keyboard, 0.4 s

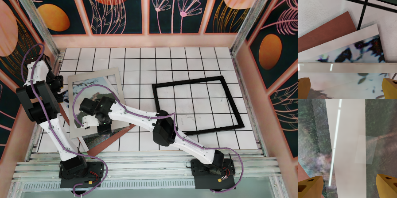R -221 896 366, -21 97 11, -19 -15 97, 59. L -464 874 536, 1 100 0, -22 1 97, 79. Camera 948, 0 87 50, 100 0 0

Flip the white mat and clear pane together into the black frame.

R> d8 f15 s7 l1
